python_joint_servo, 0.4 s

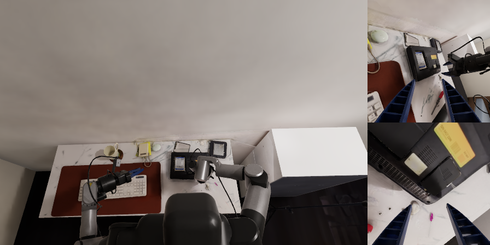R joints -63 -40 81 -95 -56 79 -60, 324 -154 57, 7 -15 -99, 71 -69 16, 61. L joints 7 41 15 -94 -71 -73 -63, 342 245 214, 44 -81 -38, -31 -53 79, 46. Camera 53 -17 1366, 46 0 -89, -3 -100 -2
right.servo_j([-1.097, -0.700, 1.415, -1.666, -0.979, 1.370, -1.048])
right.gripper.move(0.061)
left.servo_j([0.116, 0.722, 0.254, -1.644, -1.246, -1.266, -1.091])
left.gripper.move(0.046)

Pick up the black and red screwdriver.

right.servo_j([-1.023, -0.502, 1.503, -1.875, -0.838, 1.610, -1.429])
right.gripper.move(0.060)
left.gripper.move(0.045)
